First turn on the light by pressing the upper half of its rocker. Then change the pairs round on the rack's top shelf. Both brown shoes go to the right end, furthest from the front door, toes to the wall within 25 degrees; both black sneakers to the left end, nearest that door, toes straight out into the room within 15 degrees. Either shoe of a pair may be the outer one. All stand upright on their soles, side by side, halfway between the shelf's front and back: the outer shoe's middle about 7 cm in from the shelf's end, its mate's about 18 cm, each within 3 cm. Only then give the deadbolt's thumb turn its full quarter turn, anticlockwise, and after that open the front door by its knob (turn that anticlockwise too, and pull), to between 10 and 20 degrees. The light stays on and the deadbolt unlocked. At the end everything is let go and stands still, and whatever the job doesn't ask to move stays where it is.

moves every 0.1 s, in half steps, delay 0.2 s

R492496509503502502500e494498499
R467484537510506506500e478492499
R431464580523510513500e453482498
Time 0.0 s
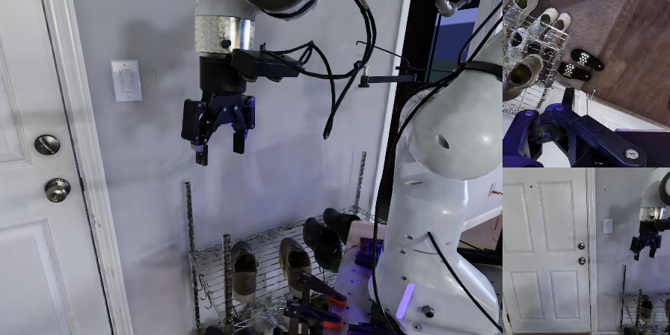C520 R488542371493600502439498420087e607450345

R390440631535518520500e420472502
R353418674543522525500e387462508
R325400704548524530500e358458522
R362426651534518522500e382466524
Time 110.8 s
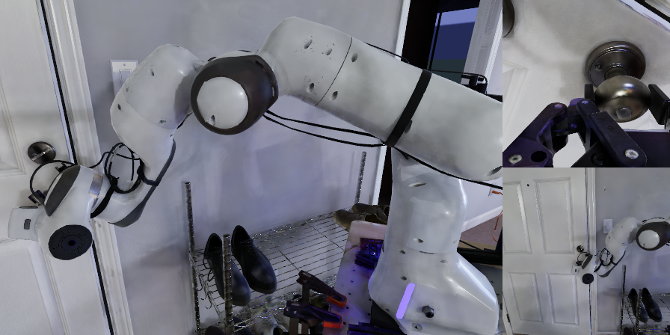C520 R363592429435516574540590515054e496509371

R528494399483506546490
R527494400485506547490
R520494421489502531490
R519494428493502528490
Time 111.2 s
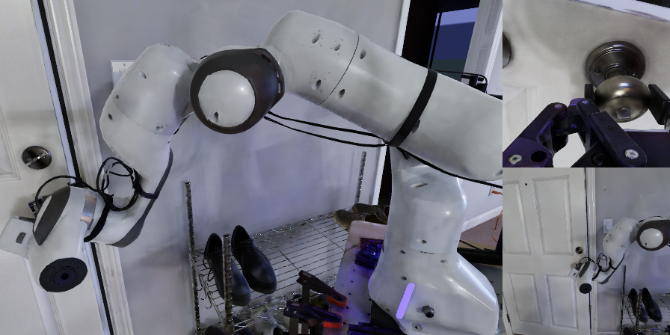C520 R366592417436505577513599504054e495507363

R515496435492502526490
R513496441492504526490
R511496453495504520490
R509496457497504517490
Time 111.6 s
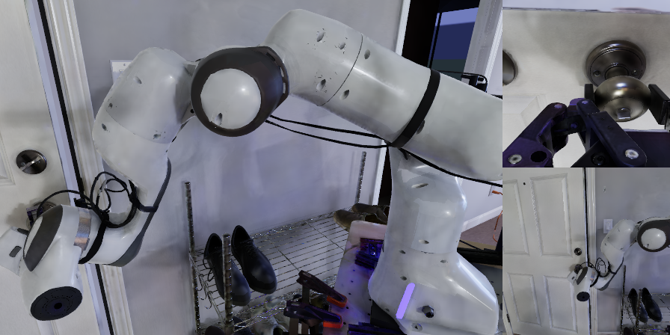C520 R369591409436499577498600499054e495508359

R509496461496504514490
R508496463496504514490
R508496463496506514490
R508496463496506514490
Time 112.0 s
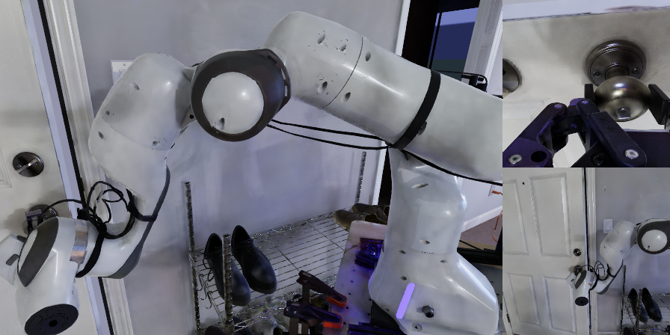C520 R369591405437496578490599497054e495509357

R508496463496506514490
R507496465497506512490
R505496471498506508490
R504496477499506506490
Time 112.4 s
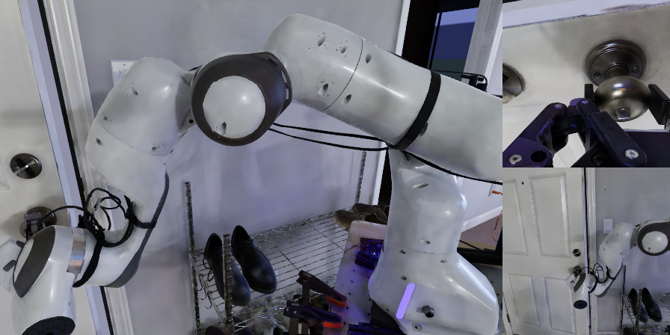C520 R370591402438493578483598495054e495510356

R503498483501506503490
R503498488
R502498489
R502498489
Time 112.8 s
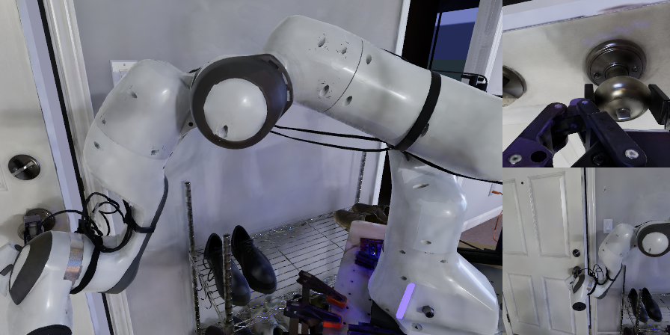C520 R370591400439492578481598495054e495511355

R502498489
R502498489
R500498493
hold
hold
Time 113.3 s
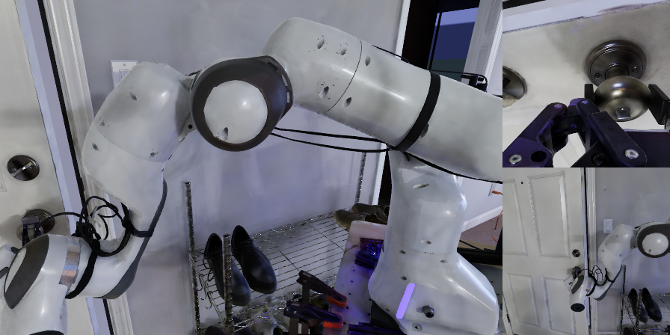C520 R371591399440492580480598495054e495511354

R498498503
R497498505
R497498505
R497498505
R497498505
R498498503
R498498503
R498498503
R499498502500498500534
R499498502500498500534
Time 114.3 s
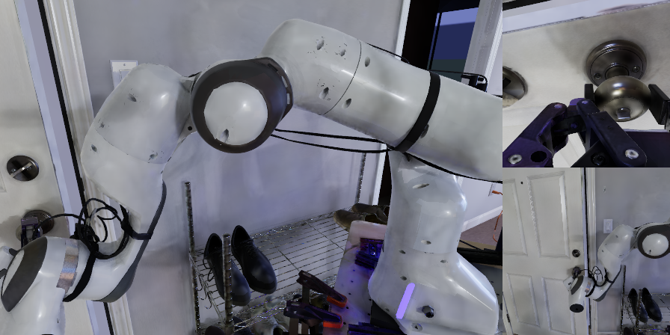C520 R371591399441491580480598496054e495512354

R500498500498498499534
R503504499499498497526
R519512479498500496517
R534516462498500496508
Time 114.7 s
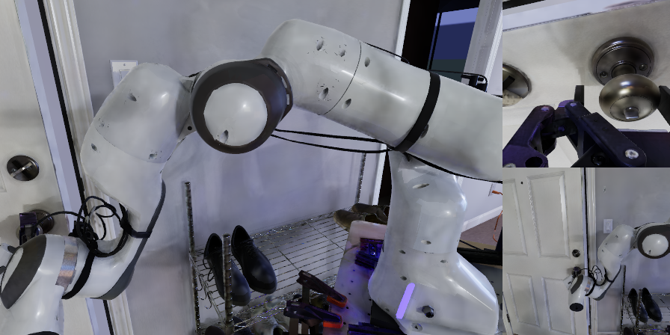C520 R370589399441490580479598496079e495512354

R548516445
R558514436
R555504453
R558498460
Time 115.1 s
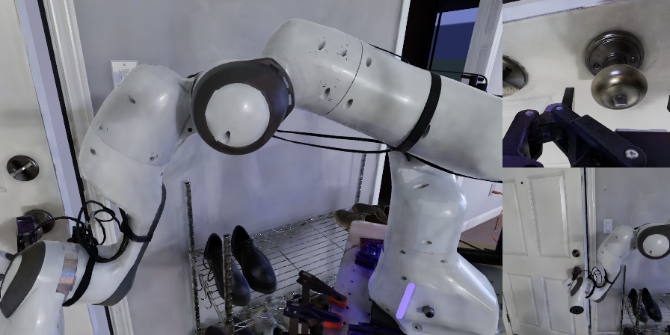C520 R371591395439491579480598496087e495512352

R557494468495504501500
R558494471494504503500
R550492481494506503500
R549492482494506503500
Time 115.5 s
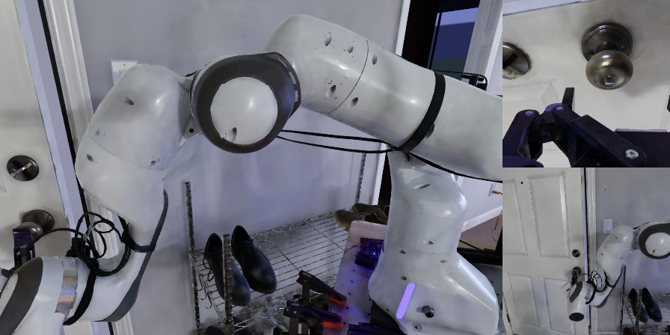C520 R375593387438491578482598497087e496510349

R547492483495506504500
R546494485495506504500
R546494485495506504500
R546494485495504504500
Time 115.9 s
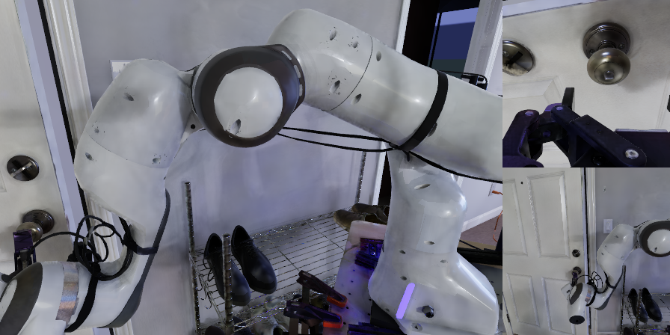C520 R378593384438491578482598497087e496509347

R546494485494504503500
R545492487494504503500
R540492491494506503500
R537490496495506504500
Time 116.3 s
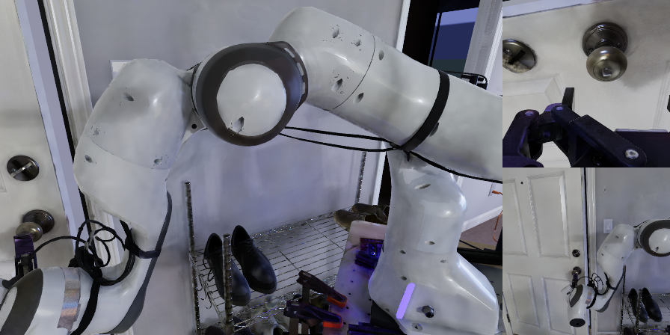C520 R379594382438491578482598497087e497508346

R533490498495506504500
R532492500495506504500
R532492500495506504500
R532492500495506504500
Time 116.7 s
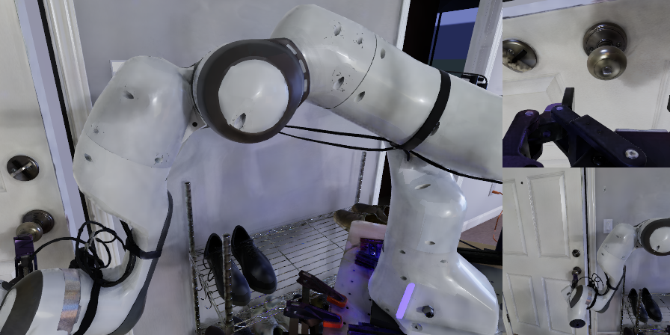C520 R380593381438491578482598497087e497507346

R529494498
R520496498
R512498500
R505500503
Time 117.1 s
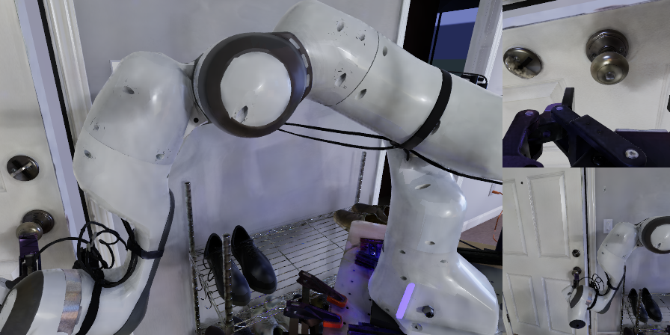C520 R383593381440491580480598496087e497506346

hold
hold
R496502502
R496502502
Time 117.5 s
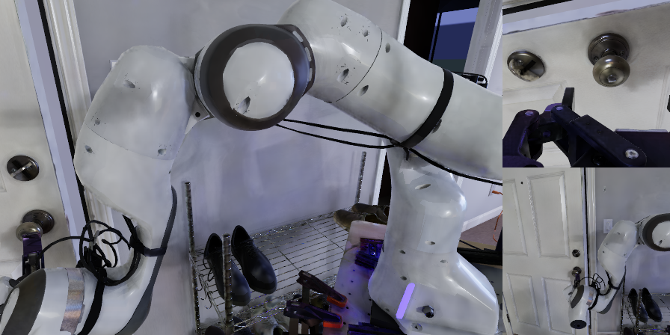C520 R385592381441492580480598495087e498504345

R496502502
R496502502
R496502502
R496502502
R496502502
R496502500
R496502500
R497502498
R497502498
R497502498
R497502498
R497502498
R497504498
R498504499
R498504499
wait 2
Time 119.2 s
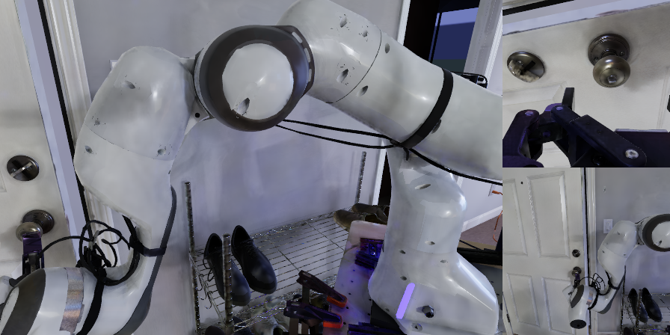C520 R384592381441492580479598495087e498504345

hold
hold
hold
hold
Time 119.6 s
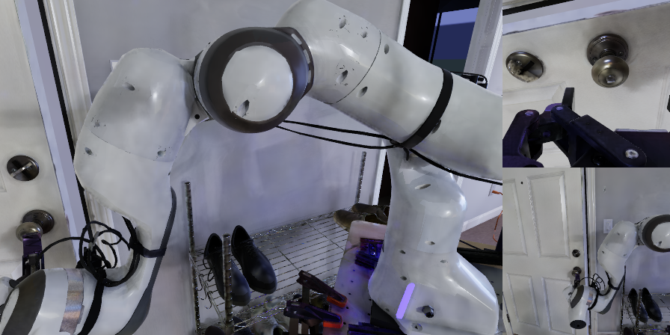C520 R384593381441492580479598495087e498505345

done
